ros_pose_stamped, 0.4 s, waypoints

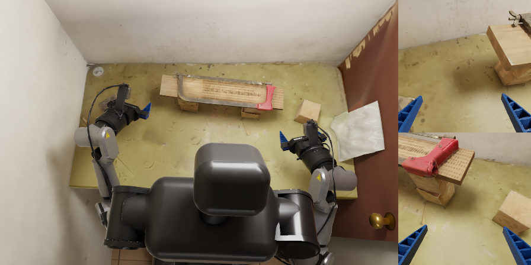R 332 -321 179, 77 21 -61, 26 -96 0, 101. L 435 294 170, 75 -29 -59, -29 -95 10, 101. Camera -27 28 1275, 30 1 -96, 4 -100 0
right_pose: {position: {x: 0.3316, y: -0.3208, z: 0.1791}, orientation: {x: -0.889, y: -0.120, z: -0.439, w: 0.057}}
right_gripper: {position: 0.1010}
left_pose: {position: {x: 0.4352, y: 0.2939, z: 0.1700}, orientation: {x: 0.885, y: -0.111, z: 0.438, w: 0.110}}
left_gripper: {position: 0.1010}

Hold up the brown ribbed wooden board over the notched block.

left_pose: {position: {x: 0.4390, y: 0.2206, z: 0.1610}, orientation: {x: 0.844, y: -0.025, z: 0.416, w: 0.338}}
